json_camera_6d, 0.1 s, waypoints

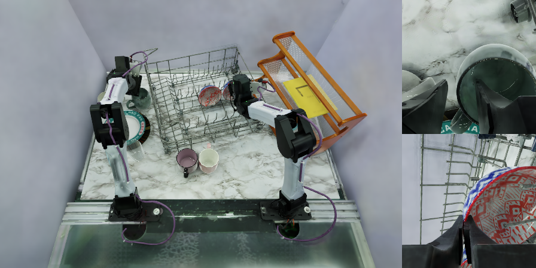R 152 -246 1051, 13 -64 76, 32 75 58, 4. L -341 -209 1108, -7 -13 99, 98 18 9, 35. Camera 948, 1 -49 -87
{"right": {"position": [0.152, -0.246, 1.051], "rotation": [0.938, -0.168, -0.303, 0.321, 0.750, 0.578], "gripper": 0.004}, "left": {"position": [-0.341, -0.209, 1.108], "rotation": [0.194, -0.974, -0.117, 0.979, 0.184, 0.089], "gripper": 0.035}}

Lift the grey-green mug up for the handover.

{"right": {"position": [0.150, -0.250, 1.054], "rotation": [0.938, -0.166, -0.305, 0.319, 0.759, 0.568], "gripper": 0.000}, "left": {"position": [-0.345, -0.204, 1.112], "rotation": [0.191, -0.976, -0.107, 0.979, 0.181, 0.098], "gripper": 0.036}}
